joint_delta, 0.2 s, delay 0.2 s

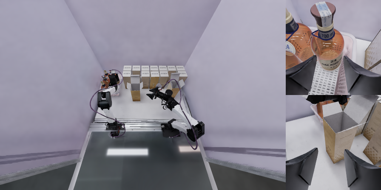R joints 28 59 45 12 -32 0, 265 -57 309, 49 87 -2, 87 -49 -1, 54. L joints 3 112 74 29 -13 -1, 579 367 191, 95 26 -15, 26 -97 -1, 55. Camera -165 11 956, 53 -1 -85, 0 -100 1

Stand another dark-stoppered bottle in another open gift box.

R500500500500500500499 L513538533570506509505
